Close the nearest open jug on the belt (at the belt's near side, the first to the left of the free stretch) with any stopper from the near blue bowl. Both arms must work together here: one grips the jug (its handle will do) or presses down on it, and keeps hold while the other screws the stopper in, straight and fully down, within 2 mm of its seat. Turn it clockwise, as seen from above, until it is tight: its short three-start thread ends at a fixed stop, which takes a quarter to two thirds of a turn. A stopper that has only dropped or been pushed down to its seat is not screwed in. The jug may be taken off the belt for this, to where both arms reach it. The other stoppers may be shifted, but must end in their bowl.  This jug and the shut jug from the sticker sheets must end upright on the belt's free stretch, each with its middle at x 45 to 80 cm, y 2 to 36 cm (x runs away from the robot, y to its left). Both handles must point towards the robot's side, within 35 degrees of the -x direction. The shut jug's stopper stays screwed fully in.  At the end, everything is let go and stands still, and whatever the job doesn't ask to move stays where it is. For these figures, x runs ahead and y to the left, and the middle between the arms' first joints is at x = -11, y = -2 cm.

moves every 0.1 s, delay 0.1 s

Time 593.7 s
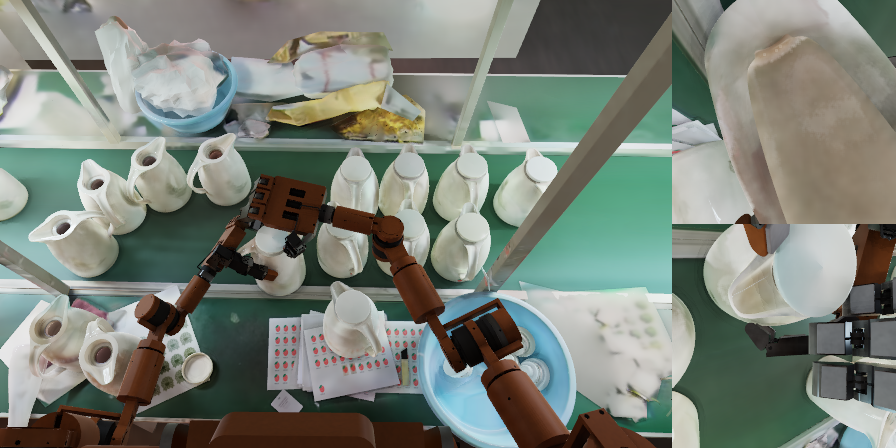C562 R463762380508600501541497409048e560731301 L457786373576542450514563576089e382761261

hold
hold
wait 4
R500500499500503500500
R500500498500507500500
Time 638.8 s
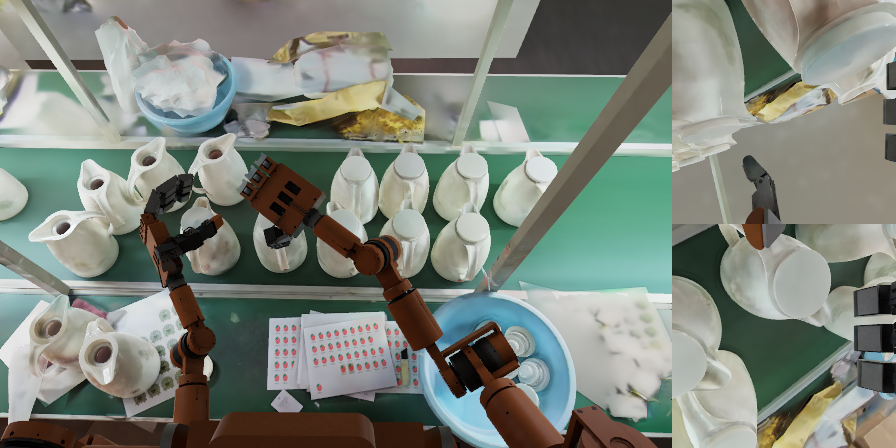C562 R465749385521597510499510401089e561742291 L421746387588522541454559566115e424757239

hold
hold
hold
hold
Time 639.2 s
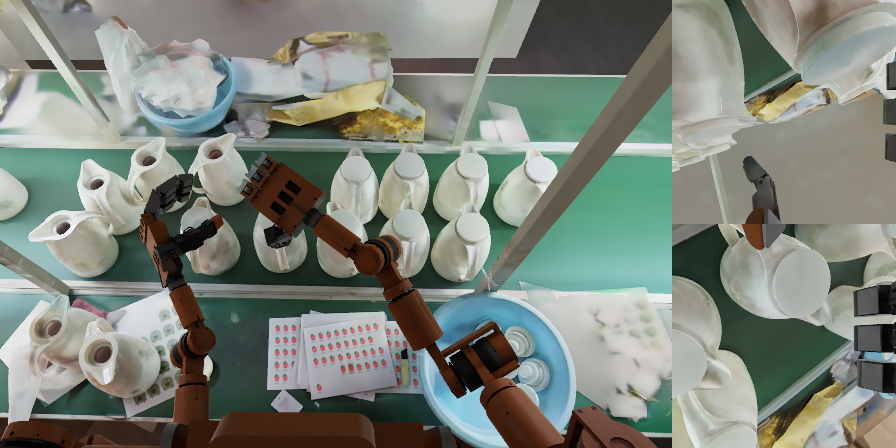C562 R465748386520597509498510401089e561742291 L421746387588522541454559566115e424757239

hold
hold
hold
hold
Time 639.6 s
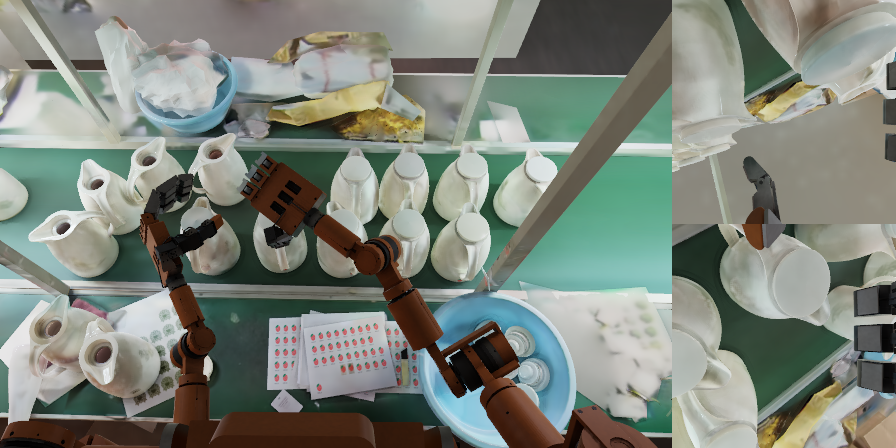C562 R465748386520597509498510401089e561742291 L421746387588522541454559566115e424757239

hold
hold
hold
hold
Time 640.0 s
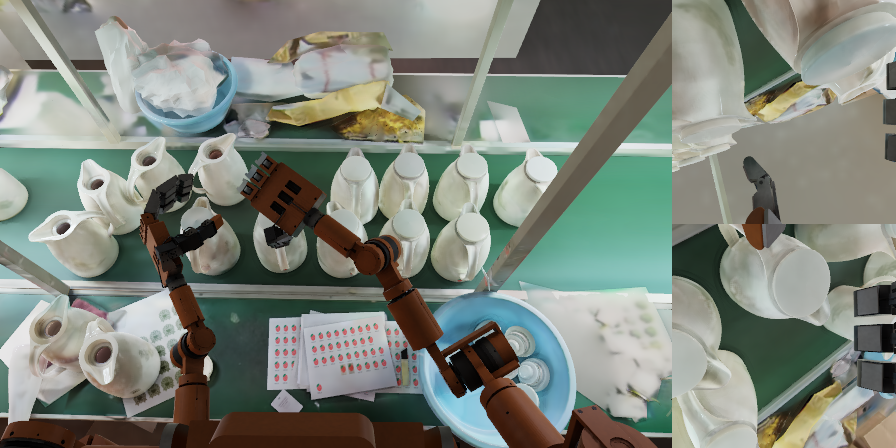C562 R465748386520597509498510401089e561742291 L421746387588522541454559566115e424757239

hold
hold
hold
hold
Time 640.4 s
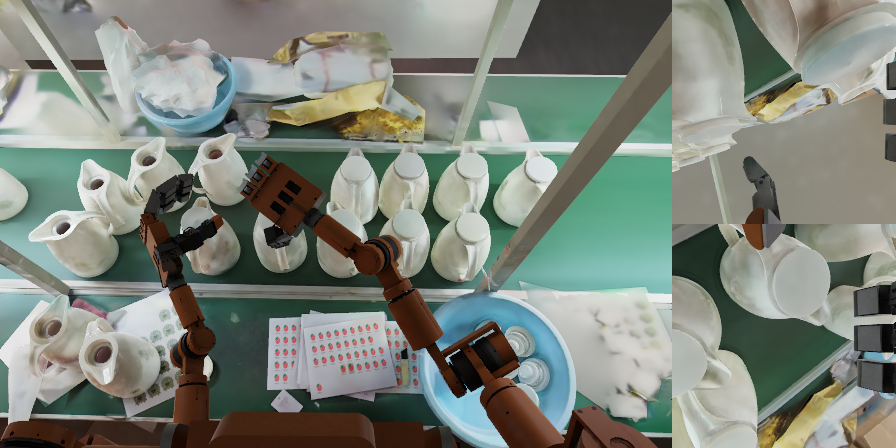C562 R465748386520597509498510401089e561742291 L421746387588522541454559566115e424757239

done
